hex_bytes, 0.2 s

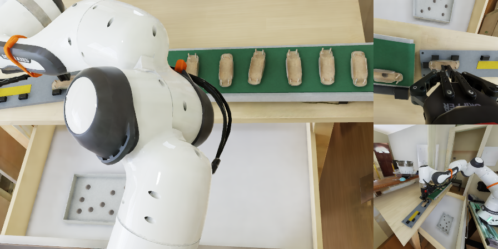R -464 798 650, -1 100 1, -100 -1 -3, 14. Camera 848, -15 85 50, 98 17 0

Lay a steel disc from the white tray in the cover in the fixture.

8057FB8158028087FCF6D
